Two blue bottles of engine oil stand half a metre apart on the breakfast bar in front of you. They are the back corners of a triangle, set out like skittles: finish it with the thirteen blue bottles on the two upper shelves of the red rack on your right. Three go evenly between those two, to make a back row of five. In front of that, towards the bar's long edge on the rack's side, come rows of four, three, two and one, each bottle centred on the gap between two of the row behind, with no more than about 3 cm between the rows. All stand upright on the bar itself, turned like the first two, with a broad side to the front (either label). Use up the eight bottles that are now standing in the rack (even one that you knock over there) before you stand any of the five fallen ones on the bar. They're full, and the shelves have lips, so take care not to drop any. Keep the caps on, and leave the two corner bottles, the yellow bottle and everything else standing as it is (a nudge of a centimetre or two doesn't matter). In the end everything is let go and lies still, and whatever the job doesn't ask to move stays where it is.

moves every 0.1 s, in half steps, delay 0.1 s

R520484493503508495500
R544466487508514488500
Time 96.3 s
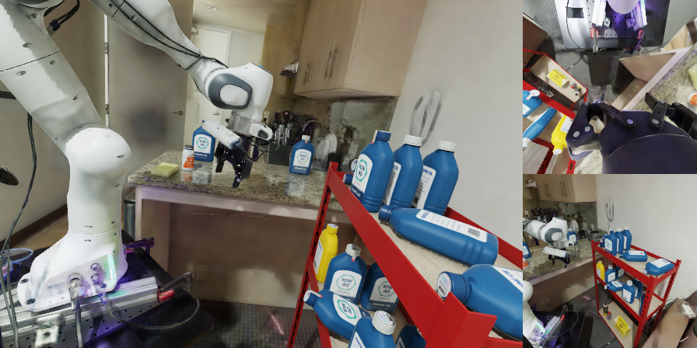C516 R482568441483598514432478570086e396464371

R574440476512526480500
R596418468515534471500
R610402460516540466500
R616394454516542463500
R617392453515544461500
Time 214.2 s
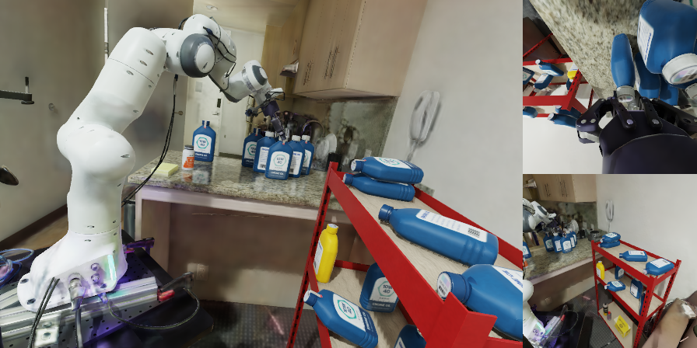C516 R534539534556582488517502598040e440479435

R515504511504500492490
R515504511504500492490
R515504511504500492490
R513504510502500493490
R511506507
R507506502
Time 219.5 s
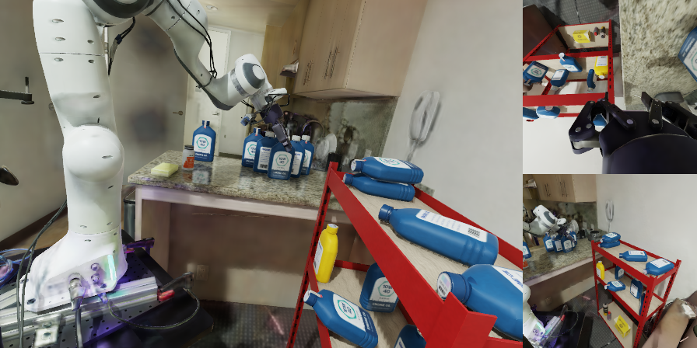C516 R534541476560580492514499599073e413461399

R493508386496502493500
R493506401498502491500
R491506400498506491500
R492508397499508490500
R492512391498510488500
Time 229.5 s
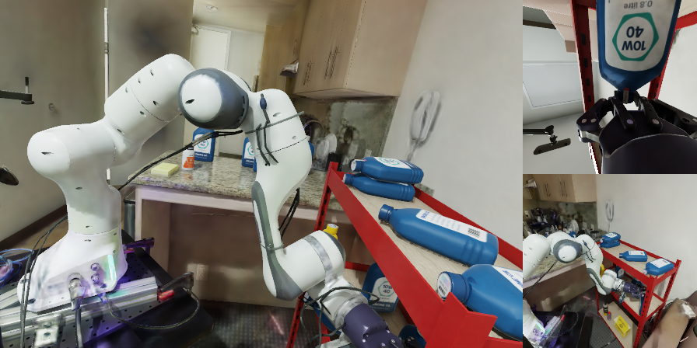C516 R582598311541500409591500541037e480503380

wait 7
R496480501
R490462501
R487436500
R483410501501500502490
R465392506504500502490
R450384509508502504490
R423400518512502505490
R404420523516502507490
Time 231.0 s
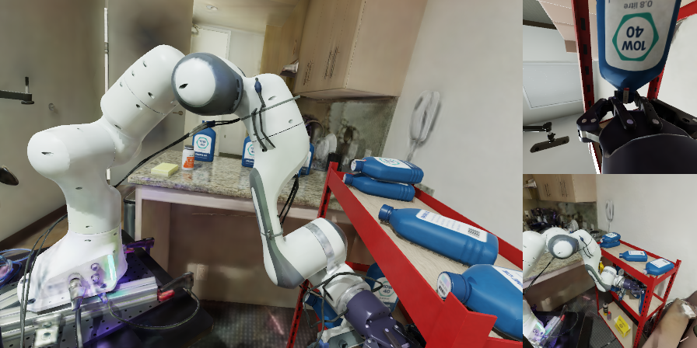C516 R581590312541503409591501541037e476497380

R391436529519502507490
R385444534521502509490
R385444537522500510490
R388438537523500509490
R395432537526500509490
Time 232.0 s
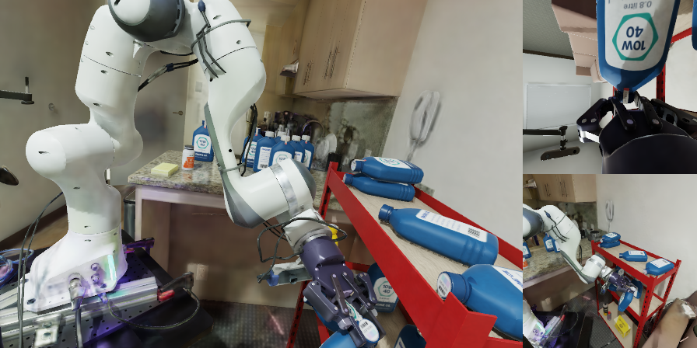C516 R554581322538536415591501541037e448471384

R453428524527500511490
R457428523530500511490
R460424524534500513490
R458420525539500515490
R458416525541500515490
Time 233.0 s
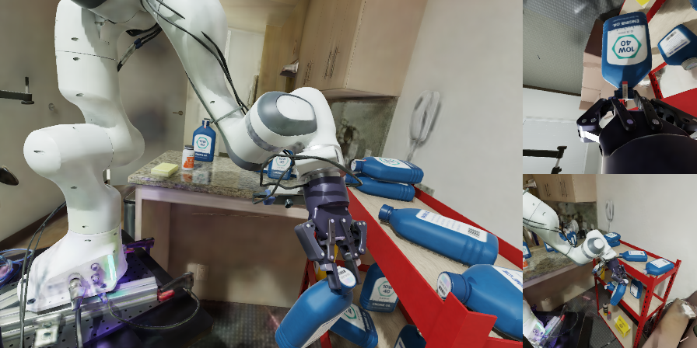C516 R542564331522581446592502540037e424462388

R462422532541498515490
R465420533541500515490
R479432525529500510490
R490444516517498504490
R498460510507500499490
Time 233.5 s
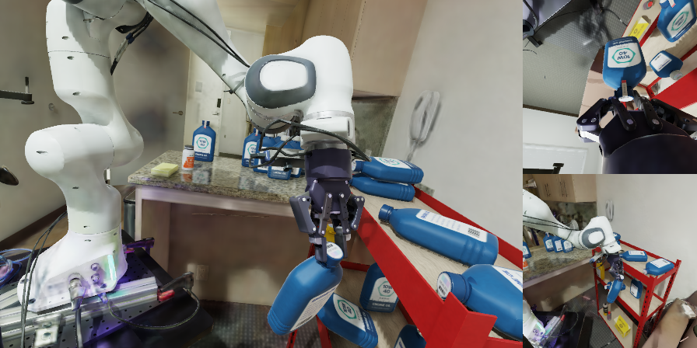C516 R537556335514593465591501541037e418461390

R498470507
R498472504
R498472504
R498472504
R497476503
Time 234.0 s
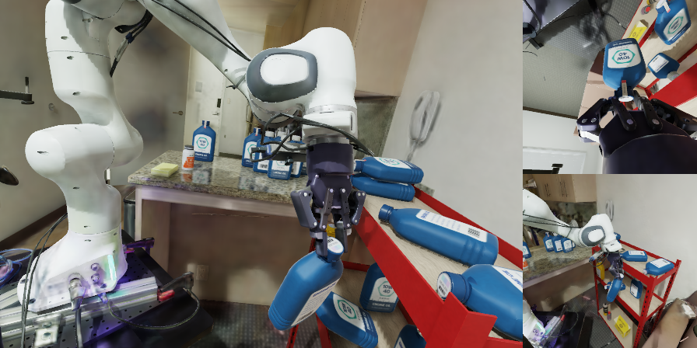C516 R537555336514593467591501541037e417461390

R498484501
R498494501
hold
R502506499
R502506499
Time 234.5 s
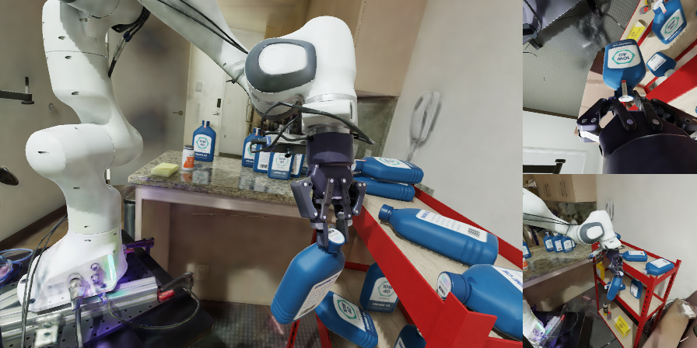C516 R536551336515593467592500540037e415461390

R502506499
R495502528498490501490
R488500557496480498490
R485498560496480498490
R477492575495474497490
R472486581492470494490
R468482590492466491490
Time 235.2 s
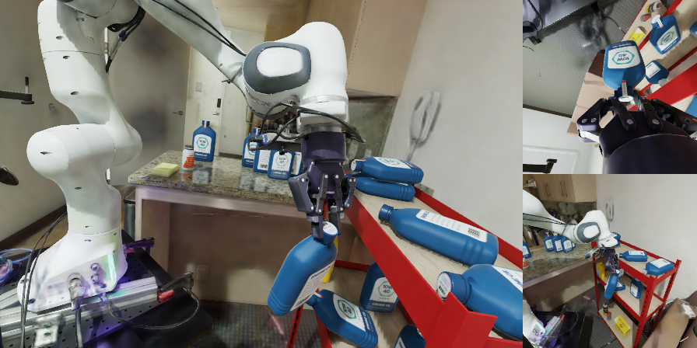C516 R536552345517593468587501549037e411460391

R471486571492474491490
R470486573492472491490
R468486574492470491490
R469484584492466491490
R473486570492472491490
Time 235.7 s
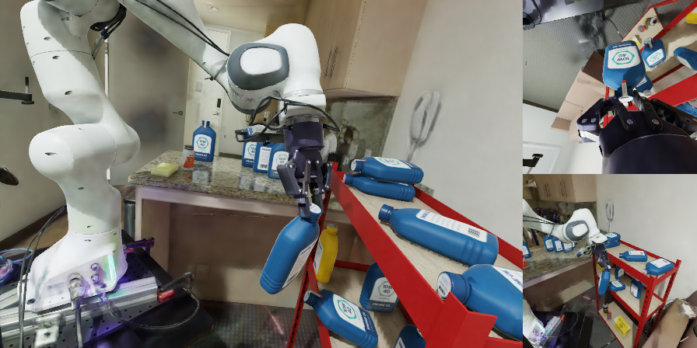C516 R532550360524592470577501564037e400461394

R472484576494470490490
R472484579494468490490
R470482585494466490490
R474484572494472490490
R474484574497472490490
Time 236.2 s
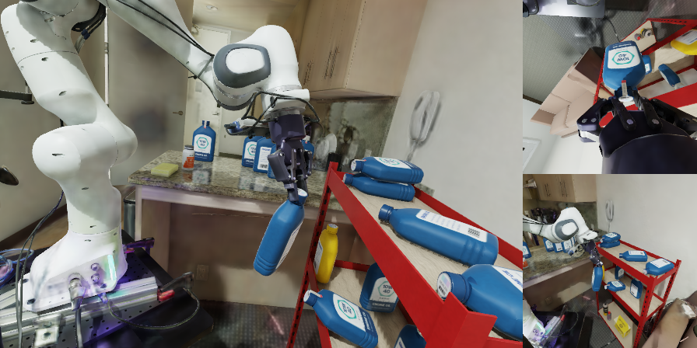C516 R527547375531591473564502577037e390463393

R475482579497470490490
R473482589499466490490
R477484575499472490490
R475482576499470490490
R474480577498470491490
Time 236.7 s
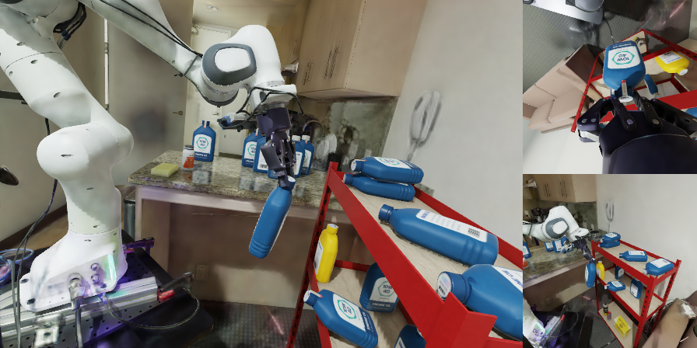C516 R522545391538590479547501588037e381466390

R471480587498466491490e447524487
R475482573499472493490e454520492
R474482574499472493490
R472480576499470493490
R470478583499468493490
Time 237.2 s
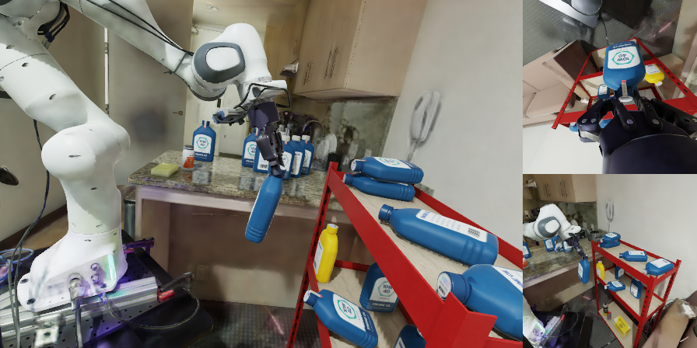C516 R518543405542590487530500595037e375468387

R474480569498474494490
R472480569499474496490
R469480571497472497490
R466478581499468498490
R472480566500474497490
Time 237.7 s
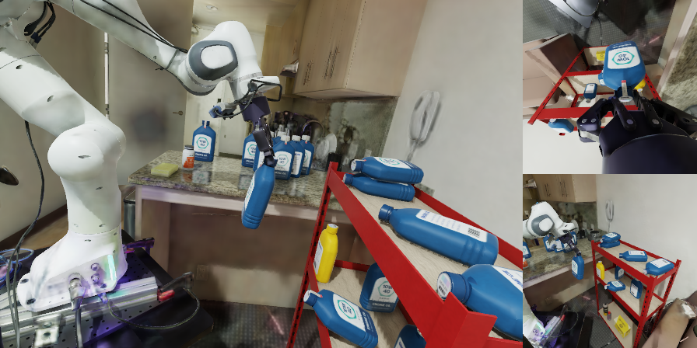C516 R513540420544590495511500599037e372470382

R472478569499474498490
R471476571499472498490
R469474581497468500490
R477476566499476498490
R477472569498474501490
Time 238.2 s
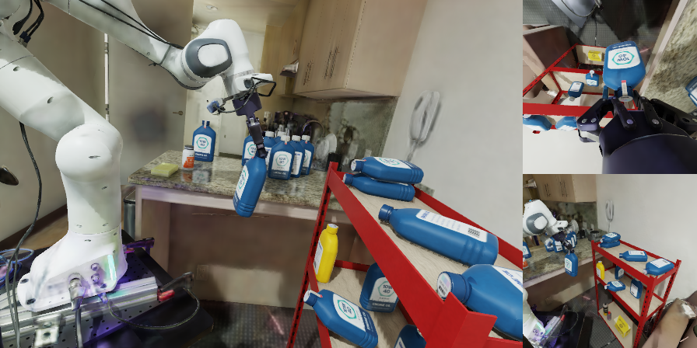C516 R507538433543590503494500600037e372471377

R477468572498472501490
R473466583497470503490
R482470568498476501490
R483472572498476501490
R484474577497474503490
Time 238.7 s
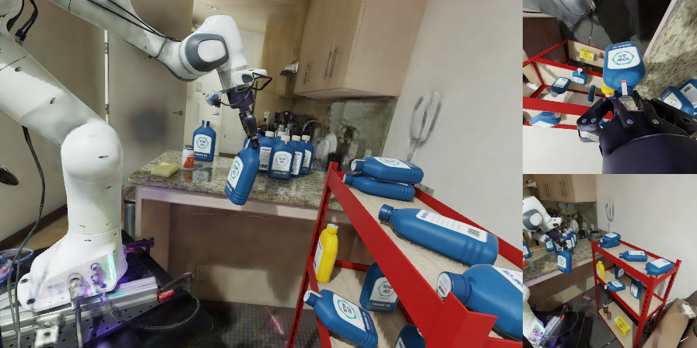C516 R500535446540591510476499597037e374471373

R481474586497470503490
R488478576497476503490
R489478580498476501490
R490480584497476500490
R487478593497472500490
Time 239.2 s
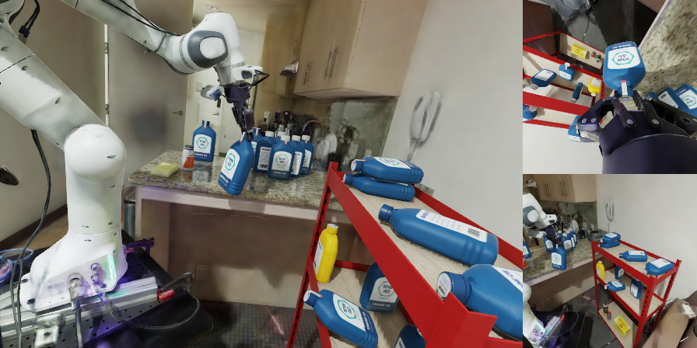C516 R494532460535592517458499591037e379469371

R490480582497478500490
R491482586499476498490
R491482589499476498490
R489482598499474498490
R496484585500478497490
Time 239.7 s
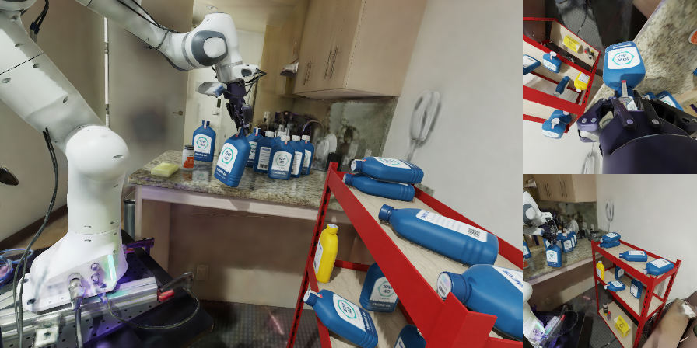C516 R489530473532592522444500583037e384467373

R495484590500478497490
R496484595502476496490
R495484606503474495490
R501486594505480496490
R500488597506480495490
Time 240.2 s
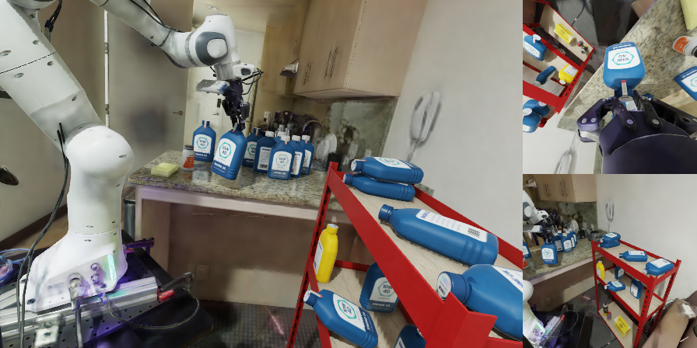C516 R484528487528592526432500573037e390464376

R502488601508478494490
R498488609508476494490
R500490597508480494490
R500490599508480494490
R501490604508478494490
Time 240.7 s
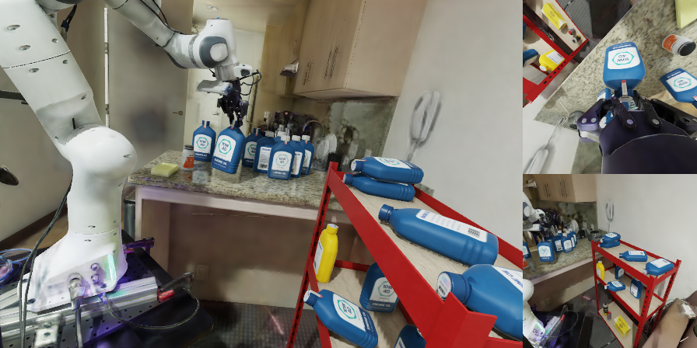C516 R481528502525591532422500562037e397462381

R498490612509476492490
R502490598509482495490
R500492602510482494490
R500492605510480494490
R499492613513476494490
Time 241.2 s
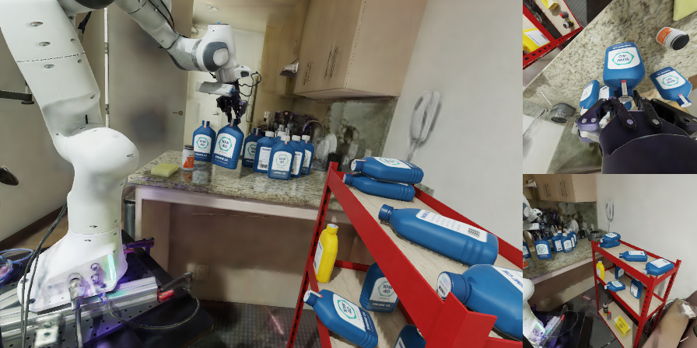C516 R477527516523589539414500550037e402461388

R500492599512482495490
R501494604512482495490
R501494607513480494490
R499494616515478493490
R502494601513482494490
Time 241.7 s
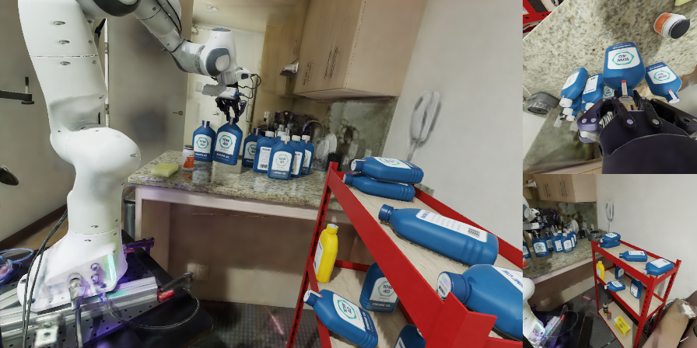C516 R474527531518587546407500537037e408461396

R503494605515482496490
R502494608515482496490
R502494617517480496490
R505494598515486496490
R504500601516486497490
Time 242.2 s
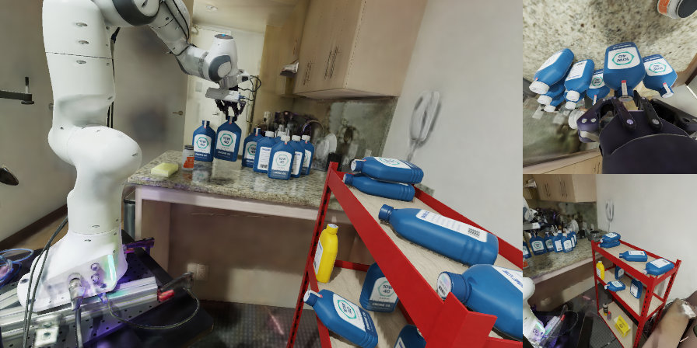C516 R471527547513584553403500524037e413461405

R505504605516488497490
R506504603516488497490
R507514601513492497490
R509520597512496498490
R511520587510498499490
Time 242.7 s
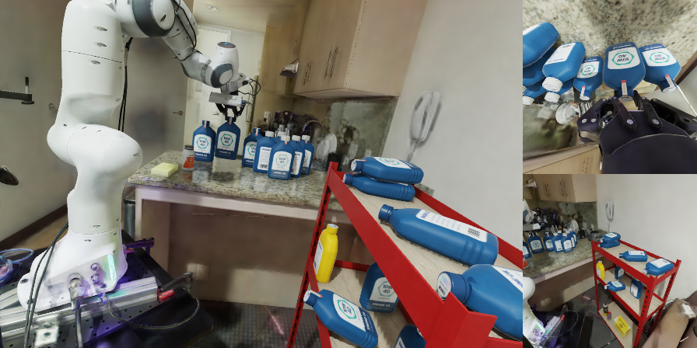C516 R469530560509581558401500515037e418464415

R514524569509500498490
R517524554509502498490
R518524540507504496490
R516520531506504498490
R515512527506504498490
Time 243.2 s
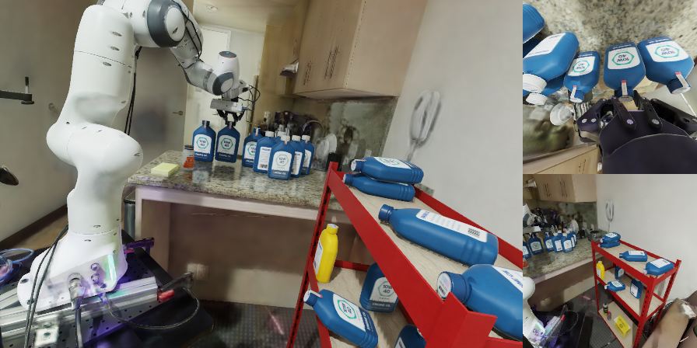C516 R469536568507581558401499514037e421467422

R514508522507502496490
R514506522507504496490
R514510520507504496490
R513514518507504496490
R513512515507504496490
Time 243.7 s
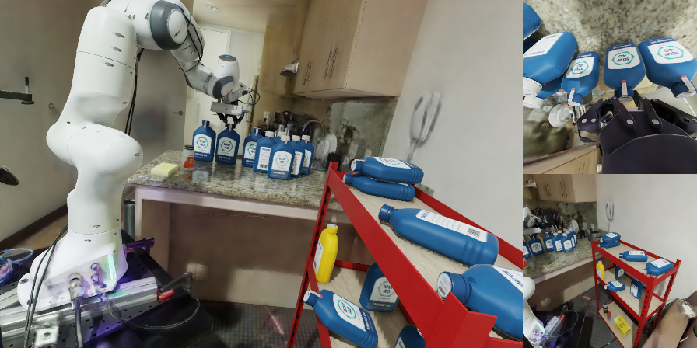C516 R469539569507581559401499514037e422468424

R512508514506504498490
R512508511506504498490
R512508511506502498490
R512508511506502498490
R512508511506504498490
R511508507
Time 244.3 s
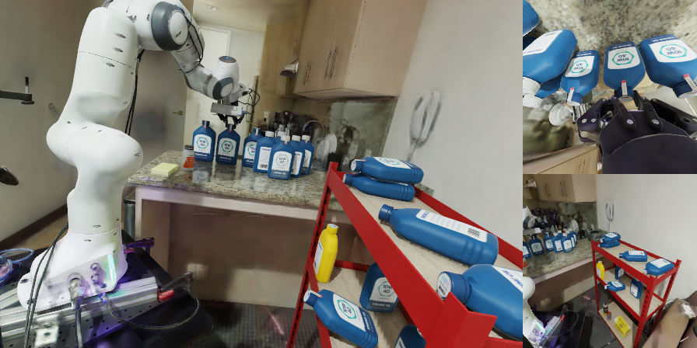C516 R469539571508580560401500514037e423468424

R508508504
R506508498
R503508495
R500508494
R500508494
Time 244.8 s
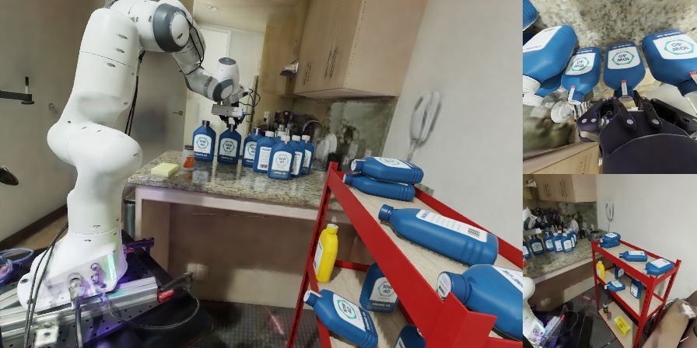C516 R471539572509578562401500515037e423468425

R500508494
R500506494496500501537
R500504494497500500537
R499502496497500500537
R499500496497500500530
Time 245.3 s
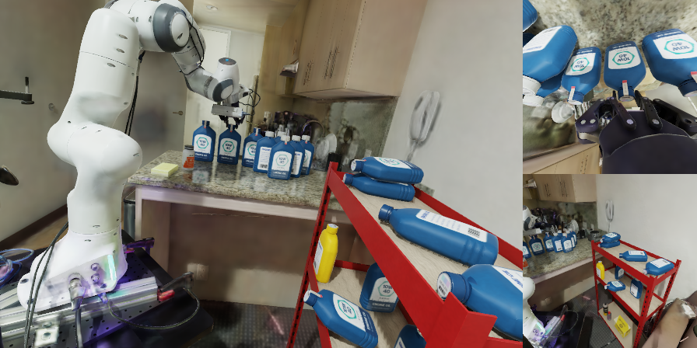C516 R471539572510578562401500515047e423468425

R495478478497500500521
R490456464498498501513
R497436432497506503500
R501430399494512502500
R511458383494522502500
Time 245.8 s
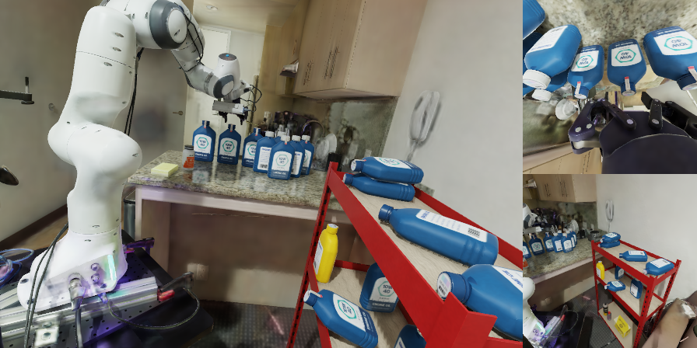C516 R473531568512577563402500519073e421466420

R520492378494528502500
R528522382493532504500
R535536389494534502500
R540538395496536501500
R538536400498536501500
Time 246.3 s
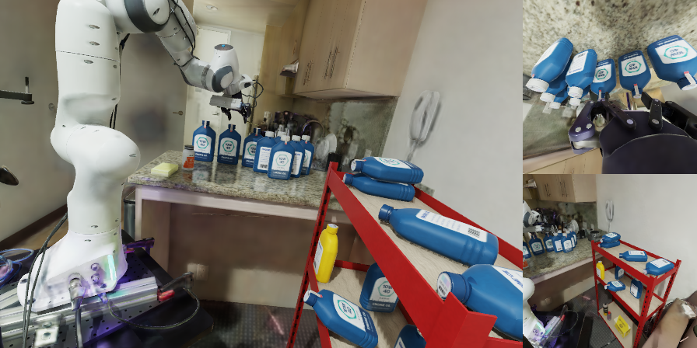C516 R479530552522578558407500536073e416462410

R538532400498536501500
R538530400498538501500
R539528401498536501500
R539528401500536500500
R538528402500536500500
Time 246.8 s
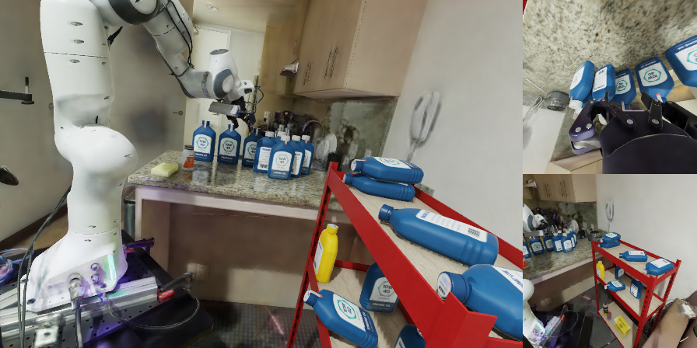C516 R489536536535579551417500556073e412461403

R536528404500536500500
R538526405500538500500
R538526405500538500500
R539524407500538500500
R539524407500536500500
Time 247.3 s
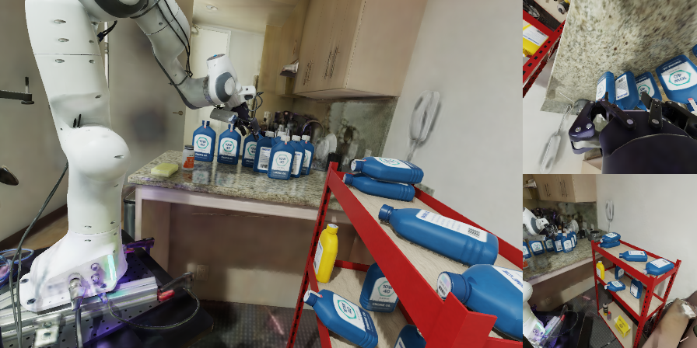C516 R498542520546578542433499574073e408461399

R540524408499536498500
R540524408499536498500
R540524408499538498500
R542524407499538498500
R542524407499538498500
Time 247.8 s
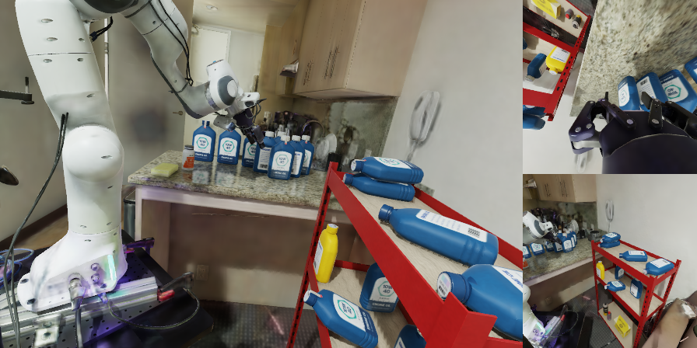C516 R507547505554578531451499587073e405461398

R542522404499538498500
R542522404499538498500
R544522403497540497500
R529514429496530498500
R529514429496530498500e492500496
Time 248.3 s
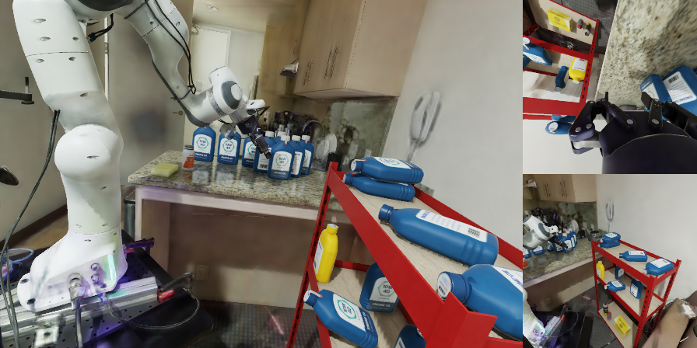C516 R515553489560578519472498596073e403461399

R532514423497532497500
R540518411496536495500
R533512428497528497500
R535514426497528497500
R536516425496530495500
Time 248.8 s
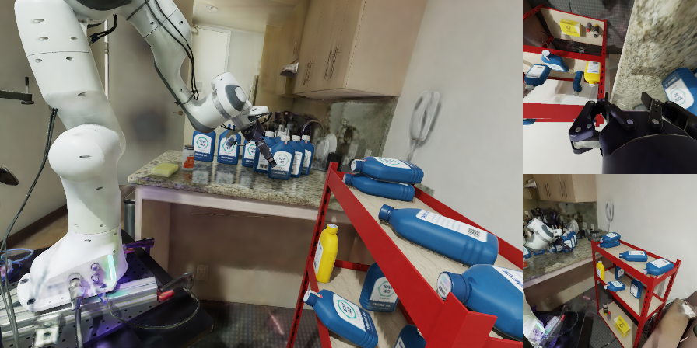C516 R522557477564577509489498599073e404461400

R541520415496534495500
R534516432495528497500
R536520431495528497500
R539522428496530495500
R545524420495534494500
